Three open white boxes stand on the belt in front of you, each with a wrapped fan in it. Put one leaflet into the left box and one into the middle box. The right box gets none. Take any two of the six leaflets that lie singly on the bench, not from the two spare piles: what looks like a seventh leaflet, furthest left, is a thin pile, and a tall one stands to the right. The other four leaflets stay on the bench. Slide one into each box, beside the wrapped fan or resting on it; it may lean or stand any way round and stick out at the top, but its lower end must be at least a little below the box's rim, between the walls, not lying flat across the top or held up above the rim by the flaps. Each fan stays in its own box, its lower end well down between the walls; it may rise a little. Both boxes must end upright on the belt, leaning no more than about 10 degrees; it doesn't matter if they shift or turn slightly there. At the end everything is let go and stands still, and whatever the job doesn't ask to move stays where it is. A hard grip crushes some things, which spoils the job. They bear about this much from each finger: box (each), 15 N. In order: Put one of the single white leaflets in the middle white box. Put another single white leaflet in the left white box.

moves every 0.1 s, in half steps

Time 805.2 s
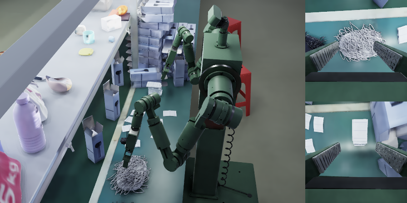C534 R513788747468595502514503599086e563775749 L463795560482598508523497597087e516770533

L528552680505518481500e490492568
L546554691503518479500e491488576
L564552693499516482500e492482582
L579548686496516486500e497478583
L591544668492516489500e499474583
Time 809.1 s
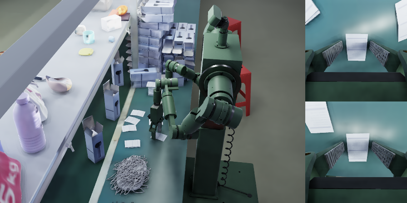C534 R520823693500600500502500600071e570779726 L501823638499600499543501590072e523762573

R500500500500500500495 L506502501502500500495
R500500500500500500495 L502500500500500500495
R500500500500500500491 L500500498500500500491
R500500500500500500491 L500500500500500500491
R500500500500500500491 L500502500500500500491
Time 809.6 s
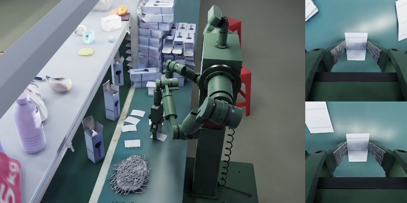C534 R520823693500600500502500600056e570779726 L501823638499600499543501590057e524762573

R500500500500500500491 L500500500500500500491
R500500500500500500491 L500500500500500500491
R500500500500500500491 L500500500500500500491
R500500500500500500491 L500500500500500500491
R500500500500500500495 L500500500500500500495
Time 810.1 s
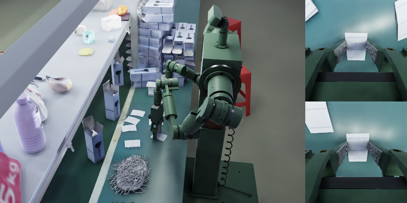C534 R520823693500600500502500600051e570779726 L501823638499600499543501590051e524762573

R500500500500500500495 L500500500500500500495
R500490500500500500495 L500490500500500500495
R500478500500500500505 L500478500500500500505
R498474498501500508500 L498474502503500508500
R498474498500500516500 L498474502508500515500
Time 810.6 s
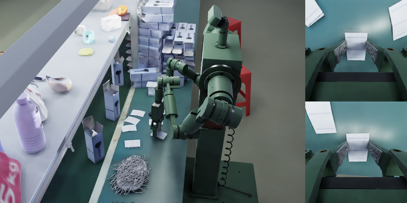C534 R520819693496600501502499600051e569779726 L501819638495600501543501590051e524763573

R500476500501500518500 L500476500508500515500e534524495
R500476500501500518500 L500476500506500515500e538522498
R500486500500500510500 L505486503505500507500
hold
hold
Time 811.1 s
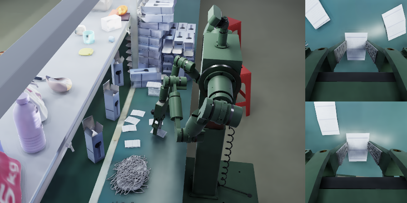C534 R519815693486599501502500600051e572779727 L501815638487599505543501590051e529766572

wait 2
R488496498499500504500e498500502
R448486494497496517500e487496510
R399468489496492529500e472492518
R361444489496488541500e457488525
R334416487496484551500e453484534
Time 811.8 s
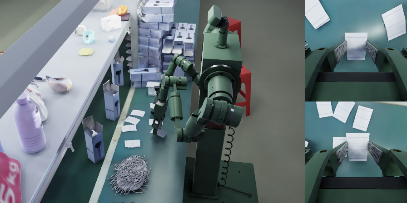C534 R495805690461592495494503600051e566777732 L501815638487599505543501590051e529766572

R324388489499480559500e449480536
R327364492502480562500e449476536
R343348494505480562500e451474536
R368344494509482557500e452472532
R400358493510484549500e460474526
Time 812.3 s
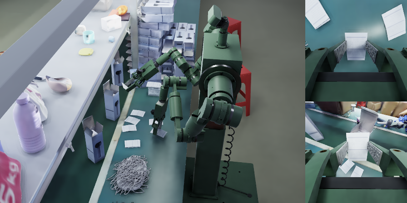C534 R453767687420558486477491597051e554771740 L501815638487599505543501590051e529766572

R430386495508488537500e471480521
R461432498505494521500e482486513
R488474500503498508500e493494505
R498496500
hold
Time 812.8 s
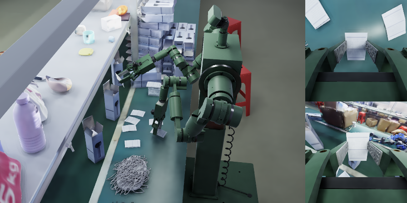C534 R446755686413547484474485595051e550769743 L501815638487599505543501590051e529766572

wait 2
L485494496499496506500e498498500
L449476484498484516500e492494503
L406452470498468529500e486490504
L378428458498458541500e481484507
L370408447501452546500e479482507
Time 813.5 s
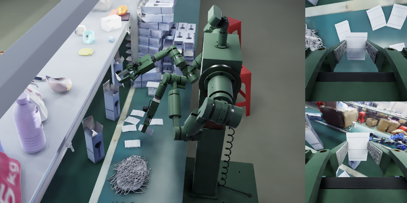C534 R446755686413547484474485595051e550769743 L482805632466594499521509597051e526764573

L380396442505450548500e479482507
L402398444507454543500e481482507
L430414454507464533500e485486506
L461444472505480519500e491490505
L486478490501494508500e496496503
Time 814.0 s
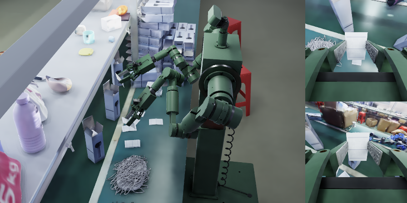C534 R446755686413547484474485595051e550769743 L460782619439578486482504598051e522760575

L498496498
hold
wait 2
L487494496499496504500e498498502
L457480482496486515500e497494505
L424460465494474529500e493488509
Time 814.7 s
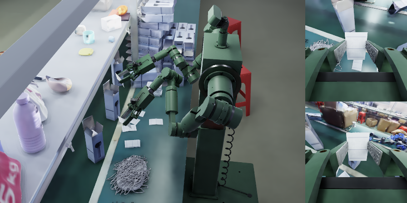C534 R446755686413547484474485595051e550769743 L453778616434572479474504596051e522759575

L404440452490468540500e492484511
L401424448485470545500e492482513
L410414451483474545500e492482513
L427416461482480543500e492484511
L449430473485486535500e493488507
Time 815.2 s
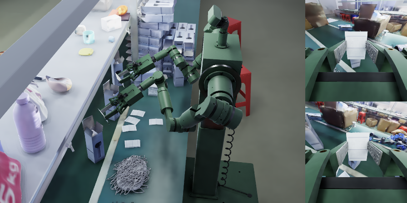C534 R446755686413547484474485595051e550769743 L430758604419537454451500587051e520755578

L472458486491494520500e497492505
L489484496497498507500e498498502
hold
hold
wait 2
R492498499499500506500 L497498496495500507500
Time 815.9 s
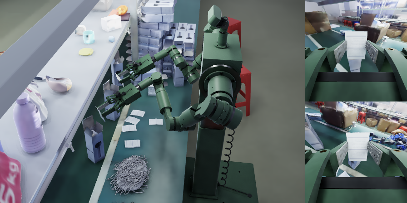C534 R446755686413547484474485595051e550769743 L427754603418531451449500586051e519754579

R484496498498500512500 L493496493490500516500
R484500500498500514500 L491500493489500518500
R484500500498502514500e517502532 L491500493487500518500
R484502498498502512500e514500528 L493500493487500518500e519522491
R482500499500500514500 L493502493489500518500e523522494
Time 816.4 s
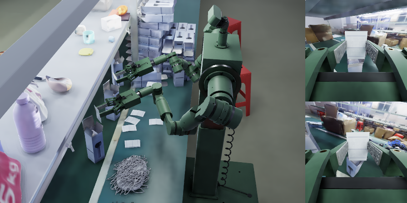C534 R441753686407533484477483596051e556771749 L425753601414509449449500586051e520758576

R482500501498500514500 L497512492491500518500
R482502501498502512500 L497514492489500518500
R486506498498502512500 L497516494488500516500
R488510498498500514500 L499518496488500516500e518512501
R490518500498500514500 L499520496493500509500e523510507
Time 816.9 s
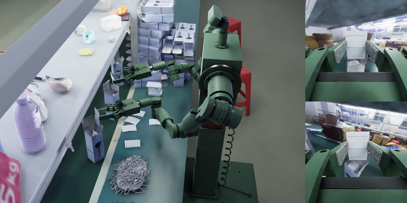C534 R437754685403520483480482596051e562774751 L424757599414491449449500586051e523761574

R494522501498502512500 L499526496
R498526498497502509500 L498522498
R497528496 L498520498
R496526503490502500500 L498520498
R497524507480502499500 L498522498
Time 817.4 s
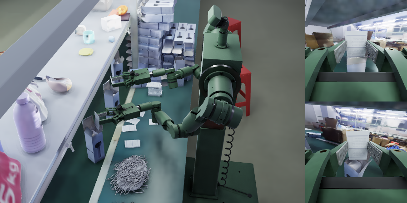C534 R435760685402513484482488598051e569776750 L423763599414491449449500586051e525762574

R497524509477502497500 L500522498e511502506
R495526509477504495500 L500520500e513502508
R497514505488502498500 L500514500
R500508500494500499500 L500508500
R498508498494502499500 L500508500
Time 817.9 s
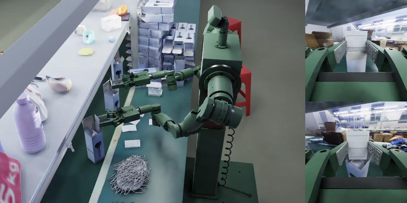C534 R435764686402513484484501599051e573778748 L423767599414491449449501586051e526762576

R498506500496502499517 L500506500500500500517
R500500500498500498517 L500502500500500500517
R500500500500500500514 L500500500500500500514
R500500500500500500505 L500500500500500500505
hold
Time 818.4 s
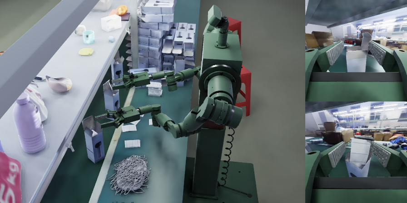C534 R435765686402514484484503599065e574778748 L423767599414491449449501586066e526762576

hold
hold
R506492501 L505492505
R514484502 L510484511
R518484501 L514484512
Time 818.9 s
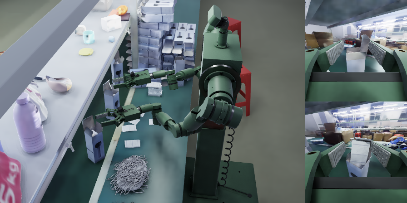C534 R436763686402514484484503599065e574778748 L424765600414491449449500586066e526762576

R521486503 L514486514
R521486503500500500519 L514486514500500500519
R521486503500500500519 L517486516500500500519
R519486503500500500515 L514486514500500500515
R517484503500500500505 L512484512500500500505
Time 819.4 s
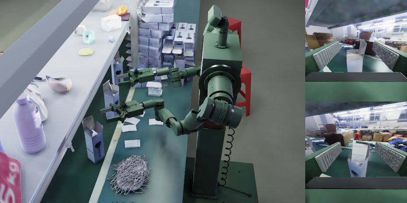C534 R442758688402513484484503599083e576778749 L429761604414491449449500586083e528761579

R510490500 L507490507
hold
hold
hold
hold
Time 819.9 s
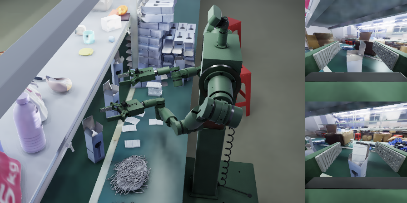C534 R443758688402513484484503599083e577778749 L429760604414491449449500586083e528760579

hold
hold
hold
hold
hold
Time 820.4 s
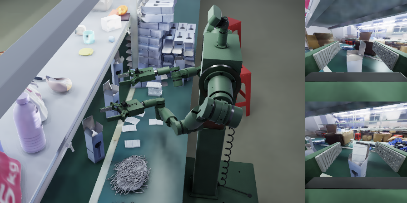C534 R443758688402513484484503599083e577778749 L429760604414491449449500586083e528760579

hold
hold
hold
hold
hold
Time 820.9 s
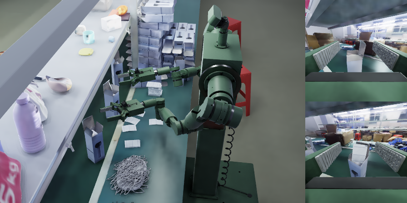C534 R443758688402514484484503599083e577778749 L429760604414491449449500586083e528760579

done
